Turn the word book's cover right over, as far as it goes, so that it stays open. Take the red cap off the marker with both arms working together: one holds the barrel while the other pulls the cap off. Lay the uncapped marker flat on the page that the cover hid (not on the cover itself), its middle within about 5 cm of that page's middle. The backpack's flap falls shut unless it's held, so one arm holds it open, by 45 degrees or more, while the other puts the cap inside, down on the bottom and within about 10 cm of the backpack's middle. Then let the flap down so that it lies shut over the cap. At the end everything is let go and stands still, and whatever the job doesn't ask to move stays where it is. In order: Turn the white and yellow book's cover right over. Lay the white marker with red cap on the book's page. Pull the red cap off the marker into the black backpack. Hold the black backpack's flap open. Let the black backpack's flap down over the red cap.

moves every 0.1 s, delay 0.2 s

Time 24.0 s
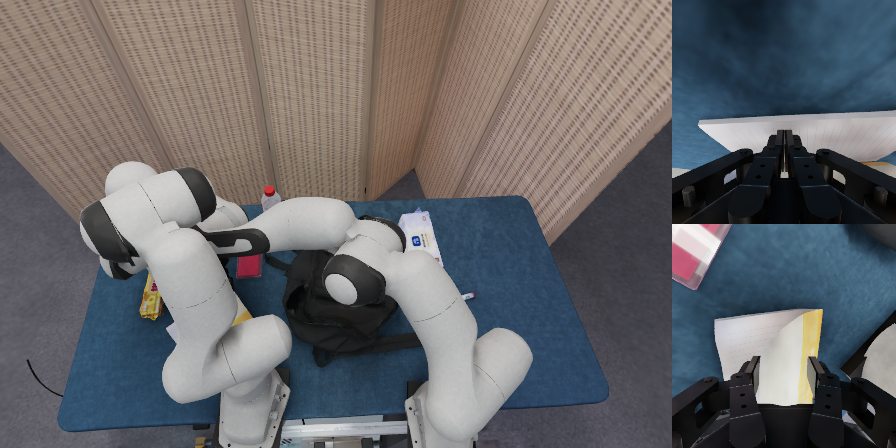C557 R423770360510589456561459432034e518673338 L398786349540571442582501558001e422640343

R507489491495504494493 L499510503
R506492491495503495482 L499510503
R503494492496503496482 L499510503
R501493493496503497485 L498499506504500501499
R500491494497503498493 L497489509505500501499
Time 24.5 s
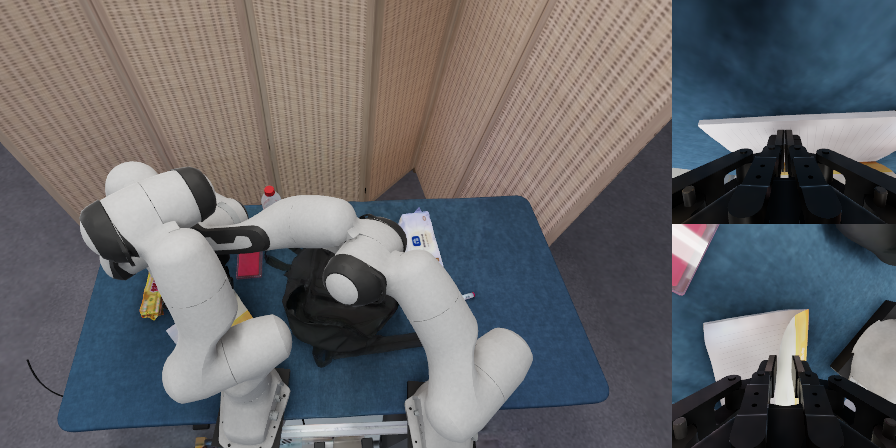C557 R424768359513588454558456432007e518672338 L398786349540571442582501558001e422640343

R503493494497505498494 L497488507504500501499
R508494492497507497495 L499487504502500500499
R511494489497512496495 L501488503
R514494486497516496495 L501490503
R513494485498520497495 L501491504
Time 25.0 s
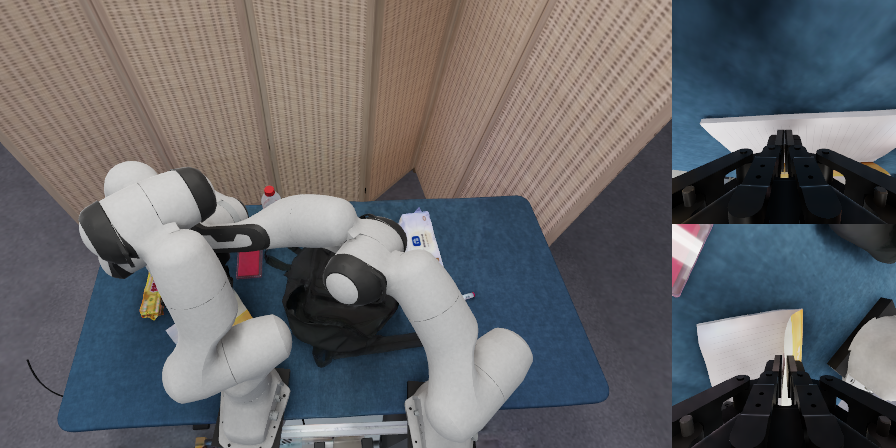C557 R425767359513587452555454431005e519671338 L396785351539573444582501558001e423639342

R511494484499523498495 L499491506
R510493482499526498495 L498492509
R509494480499527498495 L498492511
R510494478499527497495 L498493512
R510494477499527497495 L499493512
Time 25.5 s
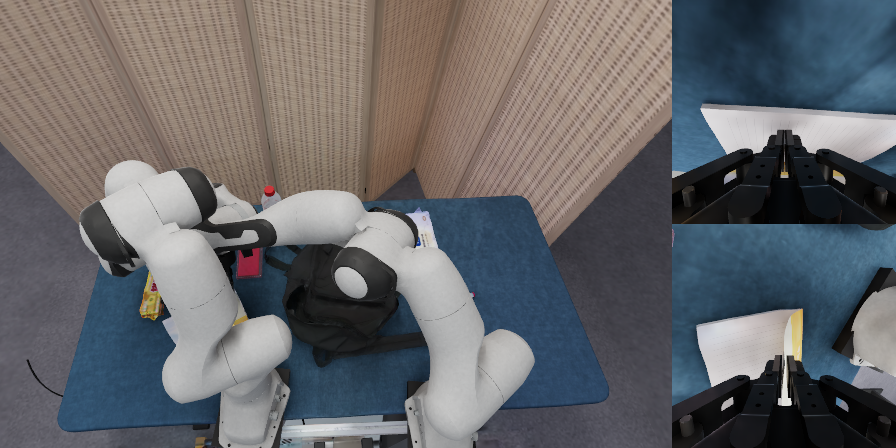C557 R425767356500586449536453420005e523664337 L396785352538574444582501557001e423639342

R510494476499527497495 L500494512498499498499
R511494475500528498495 L500496511498499498499
R511494475500527498495 L501496510498499497499
R512494475500526498495 L502497509498498497499
R513495479499520498495 L502496508498498497499
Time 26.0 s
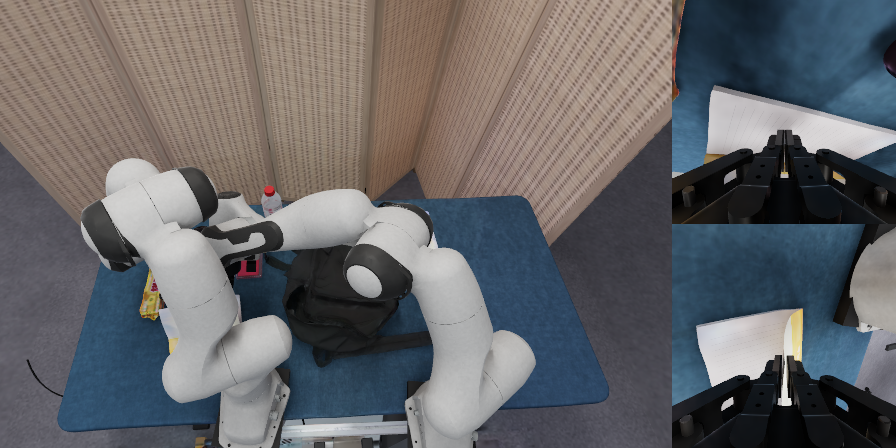C557 R425767351485586452510453413005e528655334 L394784355537574444583501556001e423640343

R510494483499520498495 L503496508498498497499
R507493486499521499495 L503496508498498497499
R504493492499519499495 L504496507498498497499
R503492496499516500495 L504496505498498497499
R502491500499513500495 L504496504498498497499
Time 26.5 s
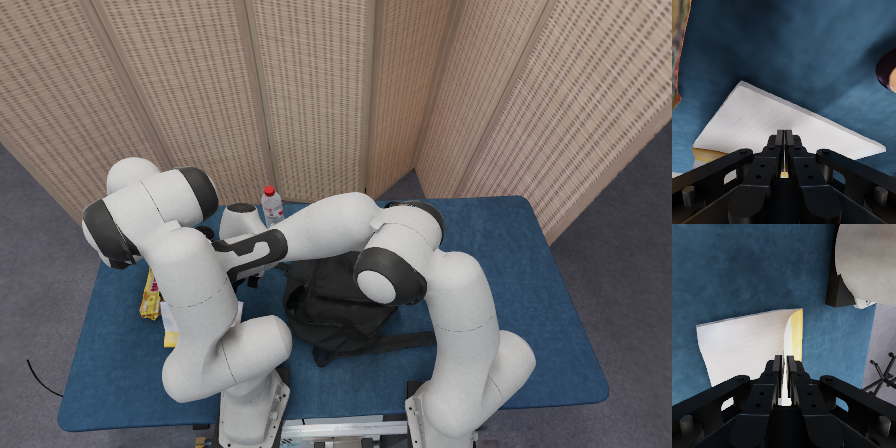C557 R425767346475586457490453412005e531649330 L394785357538574444582501557001e423641344

R501492501499510500495 L504495504498498498499
R502493499499507500495 L503496504
R503494497499506499495 L502498503
R504494496498505499495
R504494495498504499495
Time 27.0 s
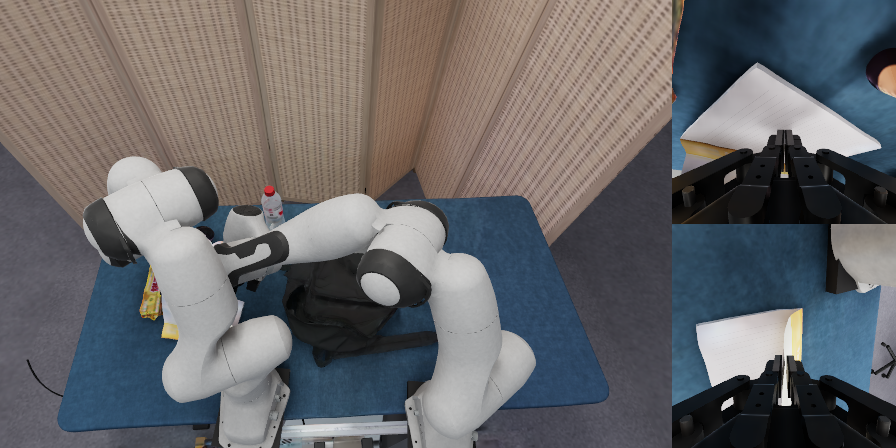C557 R424766348471587460484454413005e532647329 L395784358540572443582500557001e423641345

R504494495498504499495
R504495496499503500495
R504496497
R503498498
R501499500
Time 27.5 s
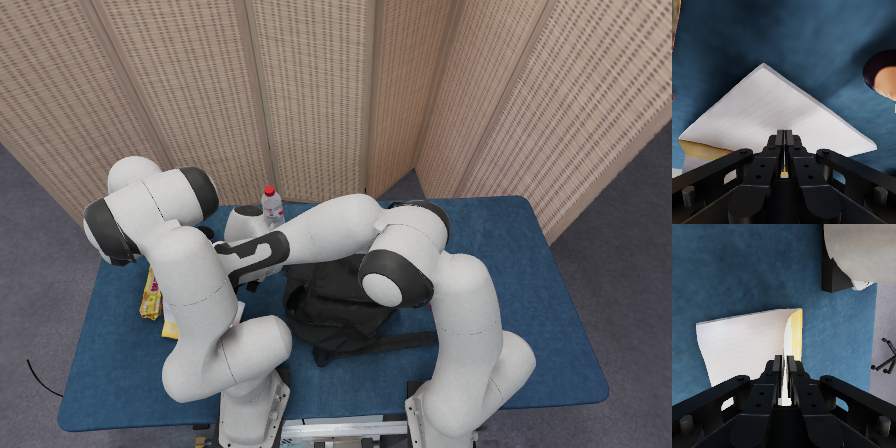C557 R425765347470586459481453414005e533646328 L395784358540572443581500558001e422641345

hold
hold
R498501501
R498501501
R498501500
R498501500
R498501500
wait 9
R499503501 L500502499
R499505501 L501505498500501499499
R499505501 L501508498
R499505501 L500511498
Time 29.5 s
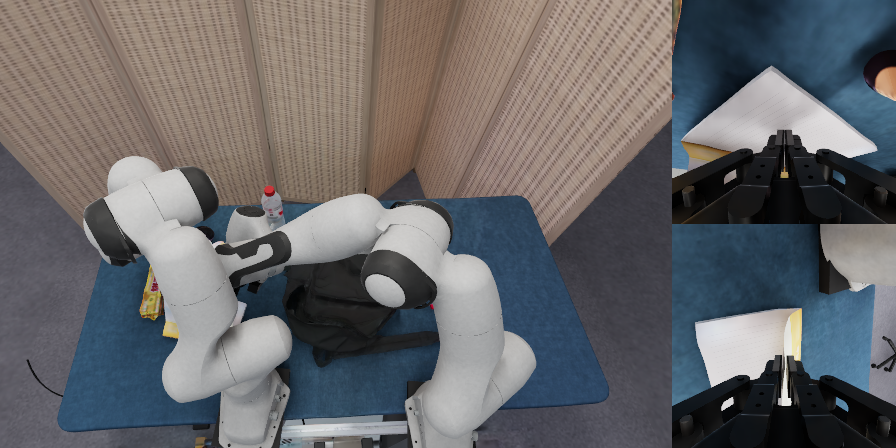C557 R426765346469586460480453414005e533646328 L395784358540572443581500558001e422642345

R498504501 L500514499
R498502501 L499515499
R498501501500499500515 L499515500
R498500501500499500515 L499513501
R497498495500499500519 L498511502
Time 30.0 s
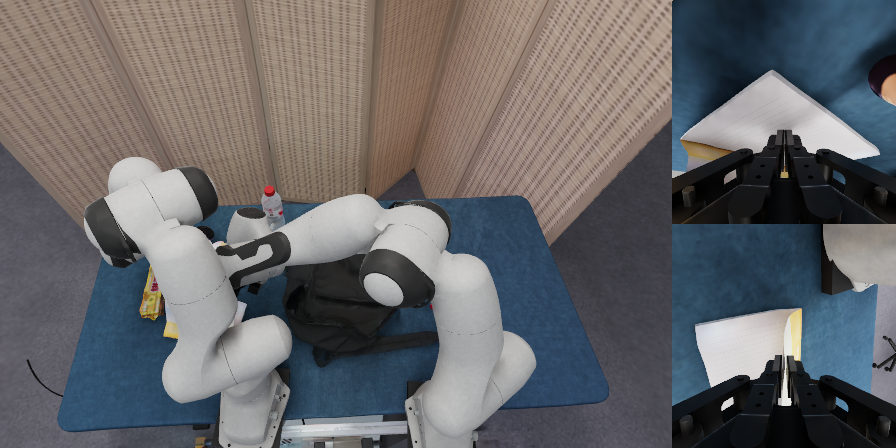C557 R425766346469586460479452414006e533646328 L395786357540571443582501558001e422642346

R497496488500498500511 L498509503
R494490485498498500519 L498509503
R491484483497498500515 L498509503
R491480479494497500528 L498509503
R492478474490496498519 L498509503
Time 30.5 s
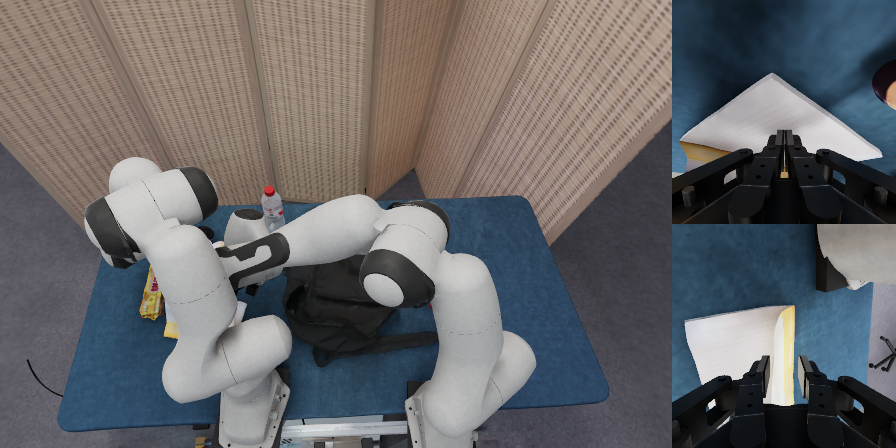C557 R423765344469585458482452414035e532646328 L395786357540571443582501558001e422643346

R494479467487495497528 L498509503
R494480463485495497519 L498509503
R493485461483495496515 L498509503
R493489461481495496511 L498509503
R493496460479494496500 L498509503
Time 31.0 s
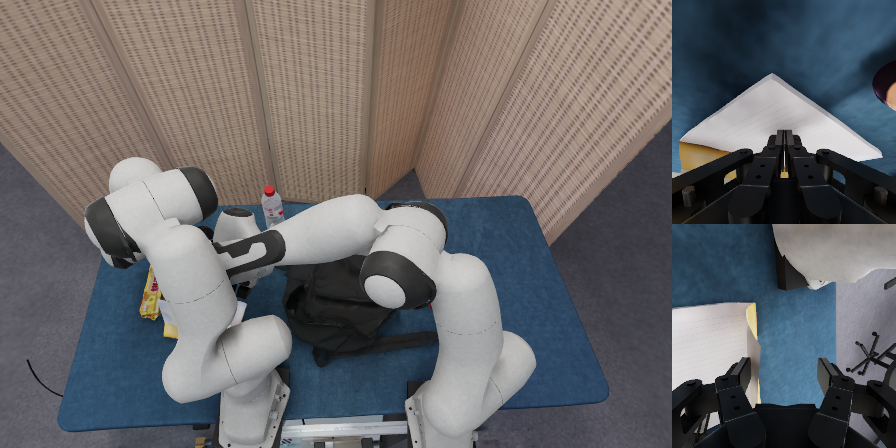C557 R420757332473579446487441420068e531647328 L395787357540571442582501558001e422643346

R492500460477493495500 L498509503
R495506457479493495500 L498509503
R498509455482494495500 L498509503
R500511452485494495500 L498509503
R501515452489495495500 L498509503
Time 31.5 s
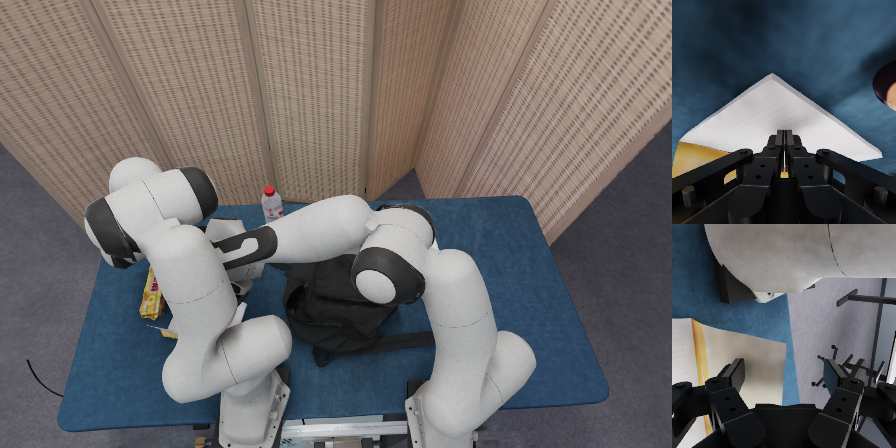C557 R418758317481565427490425435070e528653331 L395787357540571443582501558001e422643346

R501520453492496495500 L498509503
R501520459494497496500 L498509503
R499526468496499496500 L498509503
R497529478498501497500 L498509503
R497530484 L498509503
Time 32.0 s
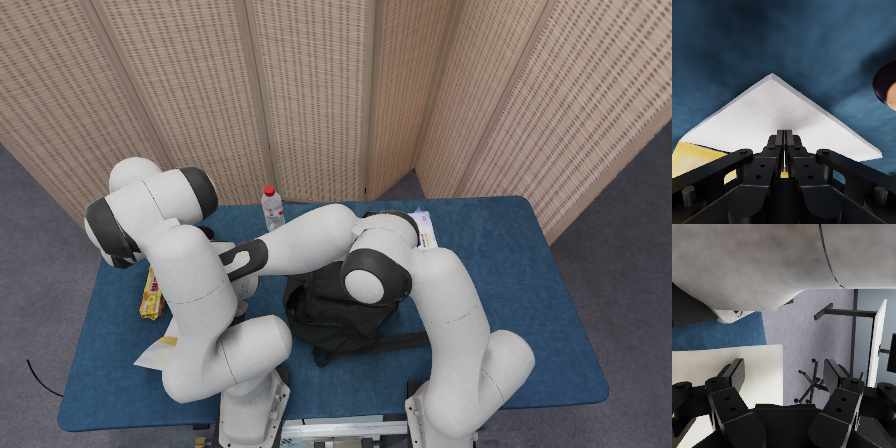C557 R418764301487558420491419443070e523659333 L395787357540571443582501558001e422643346

R498525490 L498509503
R498522494 L498509503
R497519498501501500500 L498509503
R497517500 L498509503
R497516500 L498509503
